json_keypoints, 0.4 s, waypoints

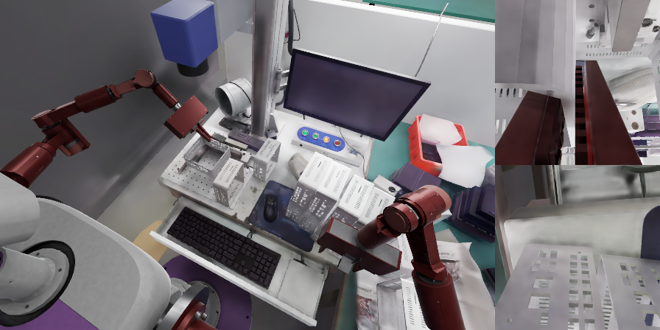R 321 -418 126, -1 2 -100, 7 100 2, 92. L 553 160 124, -3 -75 -66, 100 -7 4, 3. Camera 75 -249 789, 52 25 -81, 44 -90 0
{"right": {"points": [321.9, -420.7, 246.3, 316.8, -473.9, 125.1, 324.6, -362.2, 127.5]}, "left": {"points": [556.1, 250.7, 203.3, 564.5, 159.6, 124.8, 541.6, 161.1, 123.9]}}

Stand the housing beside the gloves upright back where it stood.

{"left": {"points": [554.1, 240.7, 271.1, 548.9, 134.1, 215.4, 531.0, 140.2, 209.0]}}
